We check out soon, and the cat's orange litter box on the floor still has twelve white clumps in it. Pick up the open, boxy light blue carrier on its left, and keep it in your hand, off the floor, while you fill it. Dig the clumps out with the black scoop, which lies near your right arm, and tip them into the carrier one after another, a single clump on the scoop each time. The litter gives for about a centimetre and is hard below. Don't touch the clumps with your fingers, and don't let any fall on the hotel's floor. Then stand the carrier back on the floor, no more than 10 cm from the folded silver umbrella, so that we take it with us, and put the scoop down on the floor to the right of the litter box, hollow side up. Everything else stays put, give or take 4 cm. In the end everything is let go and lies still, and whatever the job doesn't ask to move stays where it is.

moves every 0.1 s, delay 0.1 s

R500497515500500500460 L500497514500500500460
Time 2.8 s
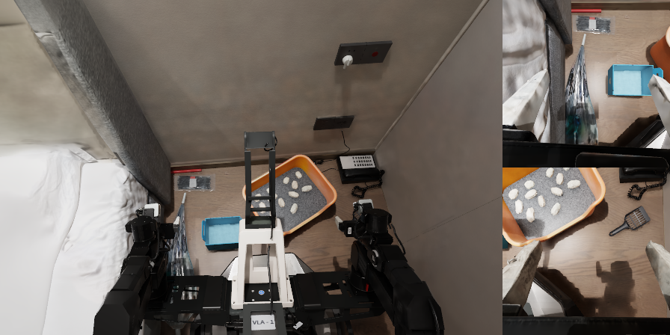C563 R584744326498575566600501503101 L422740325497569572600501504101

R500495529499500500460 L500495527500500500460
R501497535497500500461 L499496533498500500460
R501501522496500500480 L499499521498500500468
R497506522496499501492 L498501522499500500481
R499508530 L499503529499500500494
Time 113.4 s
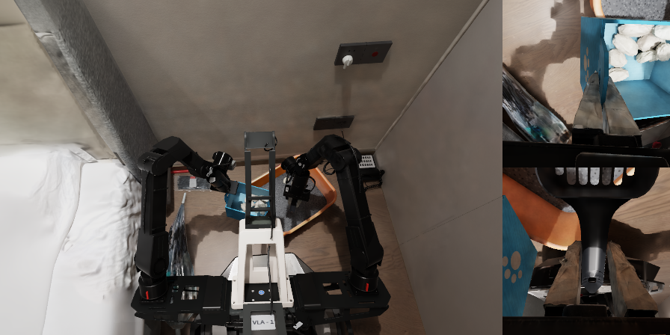C563 R542798356493595470597499474023 L476780366524596512594480471003

R502512503
R503512504
R502511503501501500490
R502510502
R502509502
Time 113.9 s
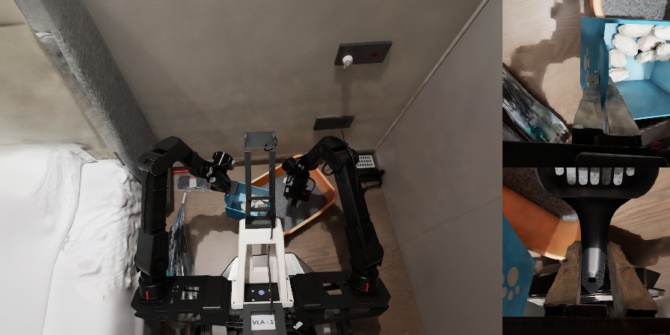C563 R543802358492596472597500474023 L476780366524596512594480471003

R503509502
R502509503
R501506502
R501503500
hold
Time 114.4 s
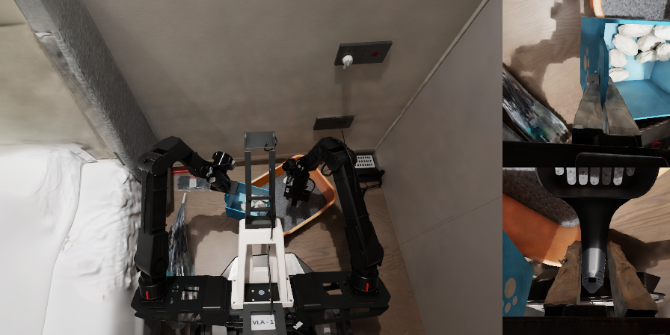C563 R543805359493596472597500474023 L476780366524596512594480471003

hold
hold
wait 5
R500513500
R500525500
R501533499
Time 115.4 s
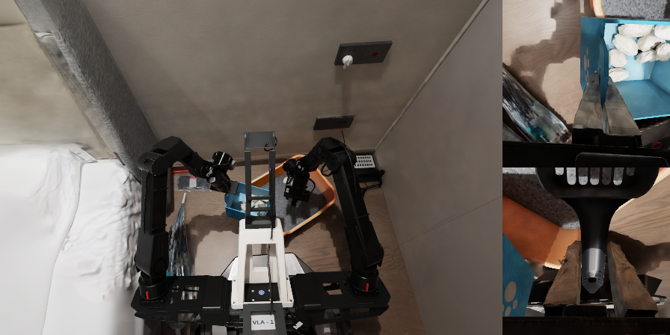C563 R543809359492596473596501474023 L476780366524596512594480471003

R501534499
R502534502
R502533504
R506522513
R508511521
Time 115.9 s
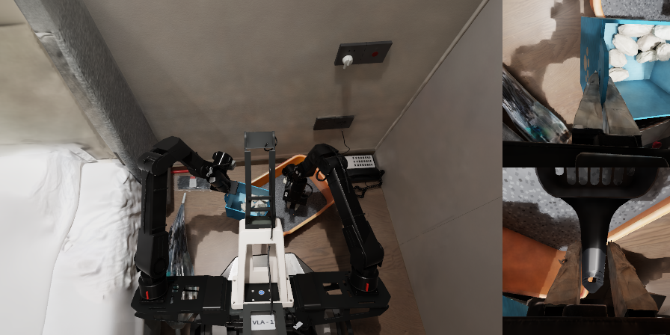C563 R544823362492596472597501474023 L476780366524596512594480471003

R510505527501500498490
R510505530503501498490
R510505527
R510505526502500499490
R504499513509500497490
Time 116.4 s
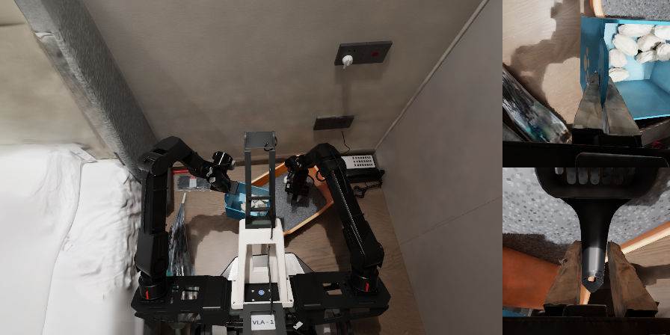C563 R548824376494597475597500474023 L476780366524596512594480471003

R499494498514500496490
R495475489510499497490
R494458495507500499490
R494446501506501500490
R494440499504500500490
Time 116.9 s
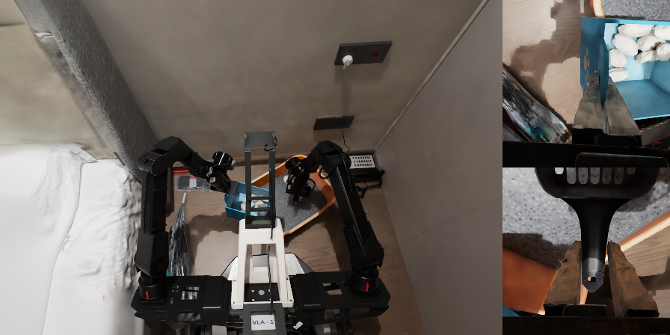C563 R549814372499599488597498474023 L476780366524596512594480471003

R491441490
R488444484
R485448475502500501490
R484450469
R482451466502500501490
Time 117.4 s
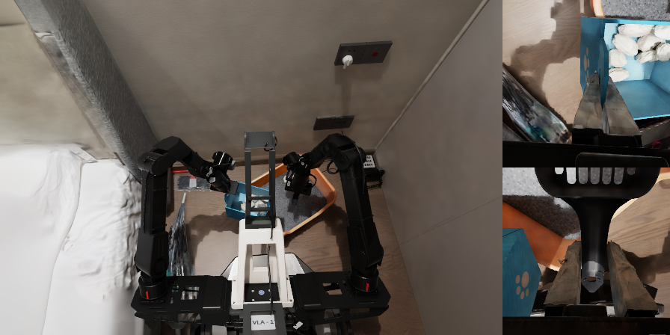C563 R544790362499600490596498473023 L476780366524596512594480471003

R481452465
R480453464503499501490
R481453463503498501490
R480454463502498502490
R481454463501498502490
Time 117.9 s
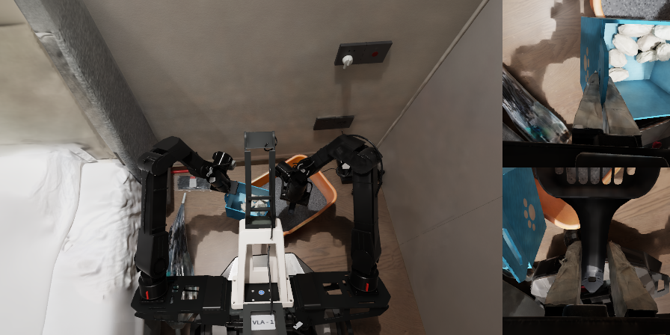C563 R536769344500600493595498470023 L476780366524596512594480471003

R481454462501498502490
R480455462502497502490
R485471478502497502490
R492488491501496502490
R499498499
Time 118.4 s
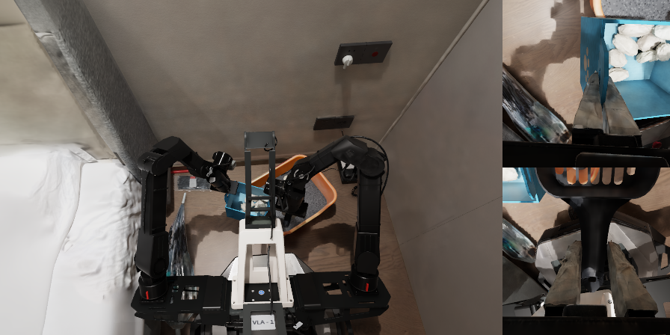C563 R530753331499600495596500471023 L476780366524596512594480471003

hold
hold
R495495503497500502490 L514500500
R490491504494499504490 L528500501
R486489507493500505490 L540500501
R487489508493501504490 L541500502
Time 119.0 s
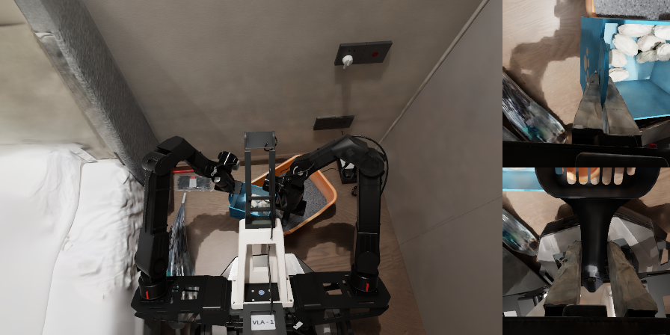C563 R527750331494599488596502472023 L484780367524596511594480472003

R487489508493501504490 L538500502
R488490507492500504490 L537500502
R490494506491500505490 L533499501
R492498505490500506490 L529499501
R498504504488500506490 L521499502
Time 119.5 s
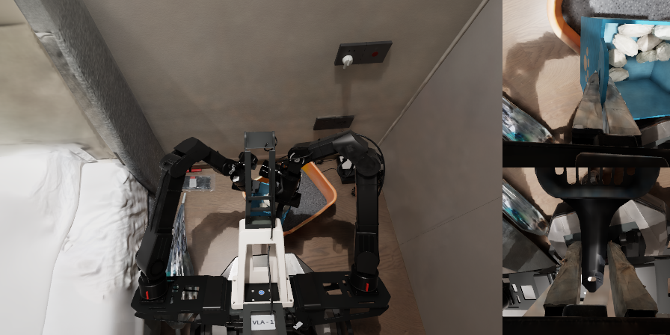C563 R521746333486595472596506472023 L499781367524596511594480471003

R501510503486500507490 L516499502
R505515503485501507490 L509499502
R508518503484501507490 L506499502
R509516506483500505490 L503499502
R509512510483500504490 L503499502
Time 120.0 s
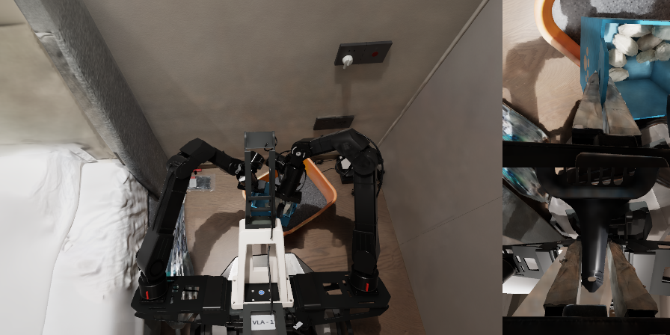C563 R523751333475581446596512473023 L503781367524596511594480471003

R507507514482500505490 L503499501
R507504516482500504490 L503499501
R506504515484500503490 L502499501
R504505513486500502490
R501497507496500498490
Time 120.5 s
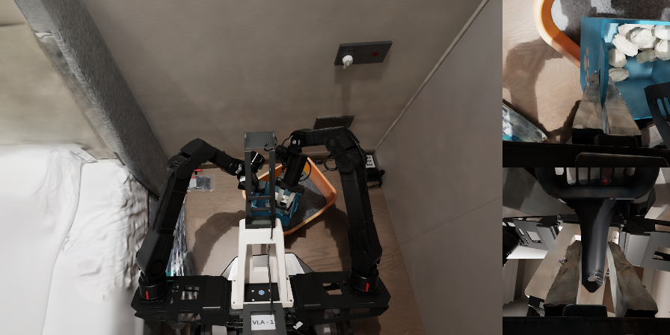C563 R525751339470560425595513472023 L503781367524596511594480471003

R498489502505501496490
R495476498513501495490
R494469499517501494490
R494468498518501496490 L498499500
R495471498517501496490 L495499500
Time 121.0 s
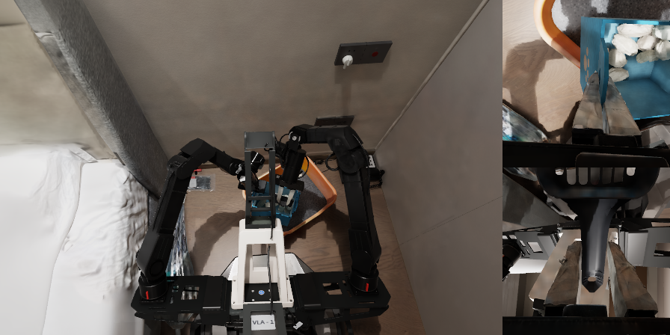C563 R524744340478577440596505472023 L503781368524596512594480471003

R504479496514500496490 L489499500
R511487495512499497490 L483501499
R522496494509500496490 L476501499
R528502494507501497490 L471501499
R531507496506500497490 L469501499
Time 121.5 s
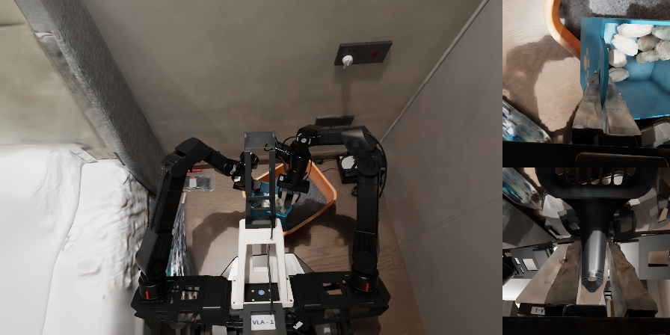C563 R531740337485588456596502473023 L496780368525596512593479471003

R532510497505500496490 L468501499
R527516501504498497490 L475501498
R523520504504496498490 L482501498
R517526509503495498490 L492501498
R514529510501493499490 L496501498
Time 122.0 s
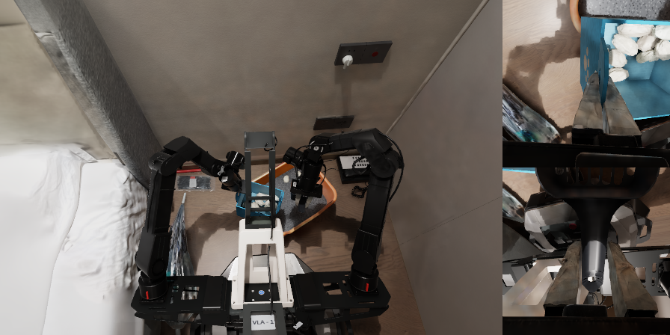C563 R543748338491592462598502481023 L487780367524596512594480471003

R511532512501492499490 L497501498
R511533511500492498490 L497501498
R511533511500492498490 L497501498
R511534512501492498490 L498501498
R512534512501491499490 L498500499
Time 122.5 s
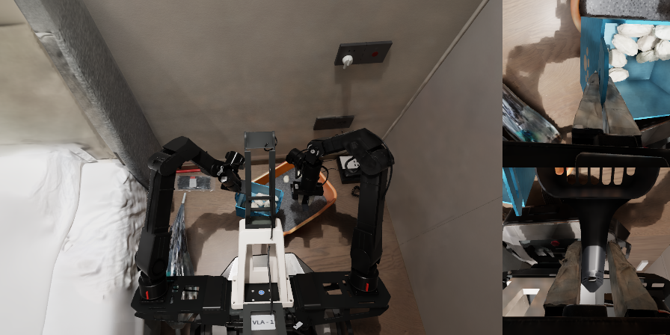C563 R548763345497593464600502498023 L486780367524596512594480471003

R512534512500491499490
R512534513500492498490
R512534514501491498490
R512534515501491499490
R511534515501491499490
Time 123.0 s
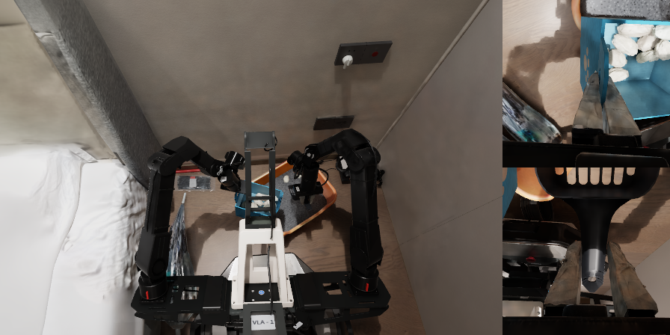C563 R553778352504594466599502517023 L486780367524596512594480471003

R511534516501491499490
R511534516501491499490
R512534516501492499490
R512534516501492499490
R512535517501491499490
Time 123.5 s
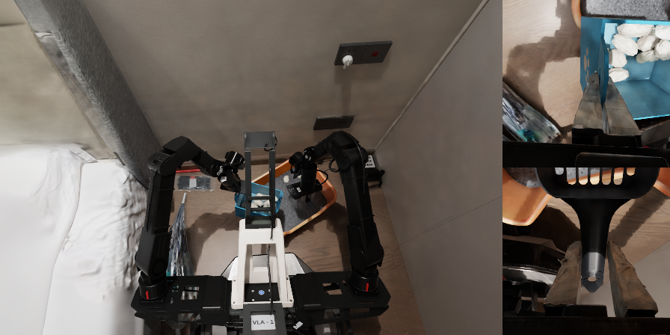C563 R557794360510595469594501534023 L486780367524596512594480471003

R511535517501491499490
R510532516501492499490
R509527513501493499490
R508523511501495499490
R505514506
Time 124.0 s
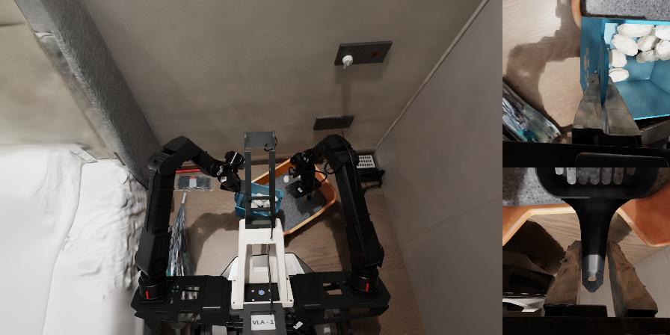C563 R561807368514595473588500548023 L486780367524596512594480471003

R504511505500498500490
R504511506500497500490
R504510507501498500490
R504509505500498499490
R503508504500498499490
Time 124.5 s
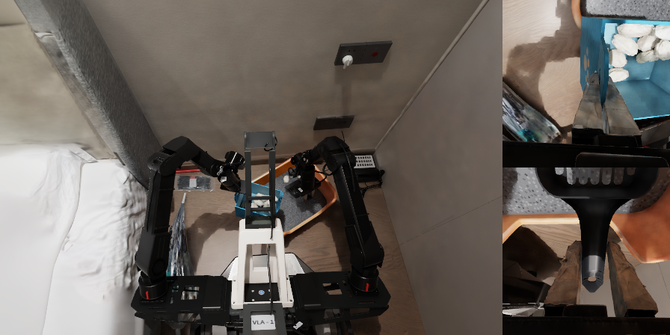C563 R562812371515595475586500551023 L486780367524596512594480471003

R503508505500498500490
R503507504500498500490
R504507504
R503505502
R502503501
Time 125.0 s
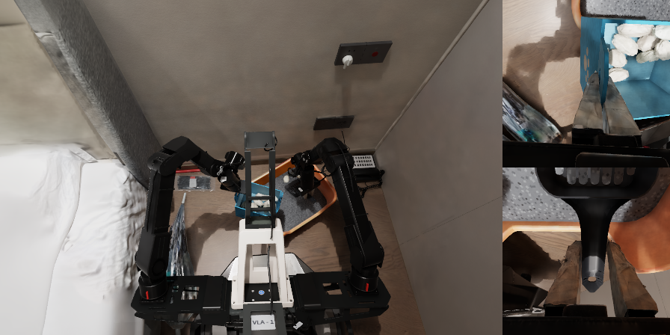C563 R563815373516596476584499554023 L486780367524596512594480471003

hold
hold
hold
hold
R500508501
R499517503
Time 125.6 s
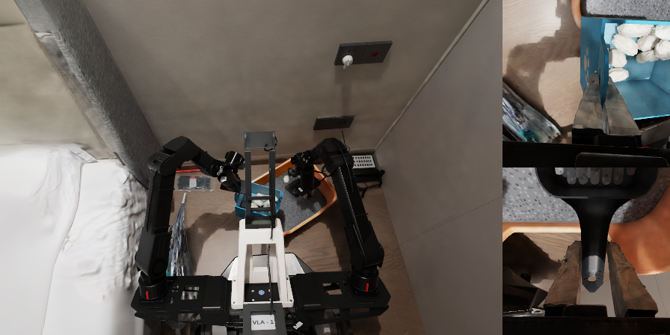C563 R563816373516596476584499554023 L486780367524596512594480471003

R499522503
R499524502
R494516509500499500490
R490509516
R487505520
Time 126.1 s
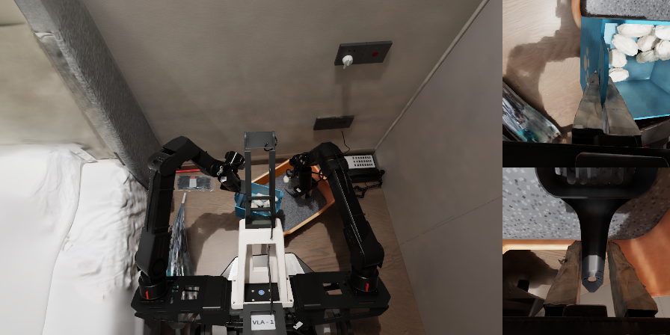C563 R562823377517595475584499554023 L486780367524596512594480471003

R485505521
R485506518502500501490
R485508517503500502490
R493501506507500505490
R500496496512500507490
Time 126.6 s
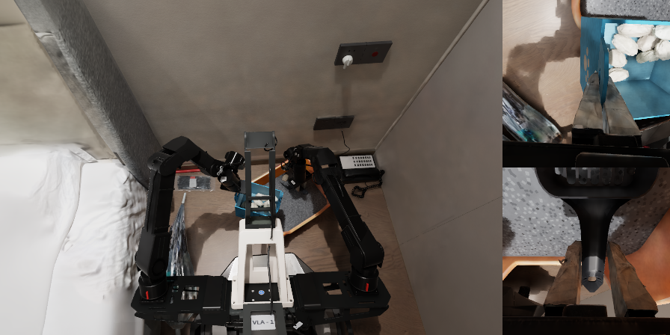C563 R555826387513597482584499554023 L486780367524596512594480471003

R504474490510500506490
R504455495509501505490
R502442497506503503490
R498440498505504502490
R494444488505507502490
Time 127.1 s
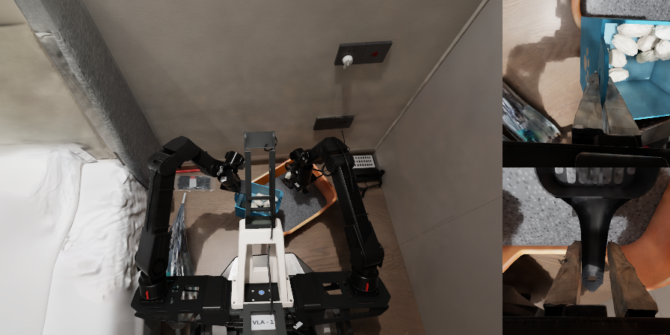C563 R557809380508599489585499552023 L486780367524596512594480471003

R493448479504509501490
R492453469504512501490
R490457465505515501490
R489459460504515502490
R488461459505516502490
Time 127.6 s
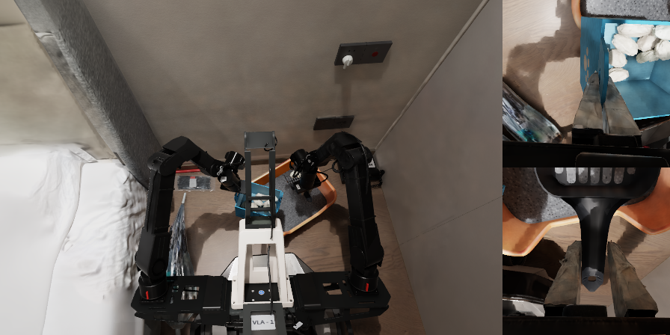C563 R554789364506600492596497529023 L486780367524596512594480471003

R487461460505516502490
R486462460505515502490
R486462462505515502490
R485463463504515503490
R485463464504515503490
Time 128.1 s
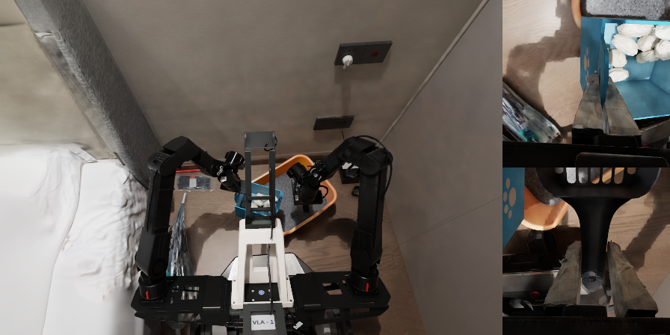C563 R550773345504600498600496496023 L486780367524596512594480471003

R486463464504514503490
R486463465504513503490
R486464466503513503490
R490478479502505503490
R493491493501497502490
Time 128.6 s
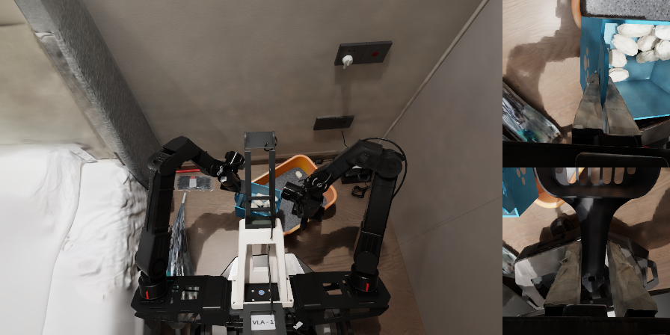C563 R545757329503600502596498470023 L486780367524596512594480471003

R498498500
hold
hold
hold
R486493503496500503490 L509500500
R473487506491500505490 L519500500
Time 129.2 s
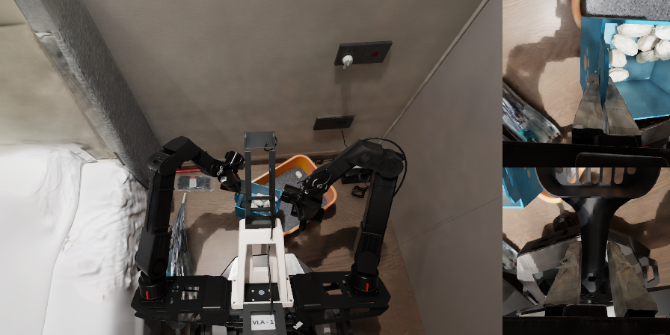C563 R544756329502600501596499472023 L486780367524596512594480471003

R465484509489501507490 L526501500
R466484509489500506490 L527501499
R467485509489500506490 L525501500
R467487510489500506490 L524500500
R474492508488500506490 L521499500
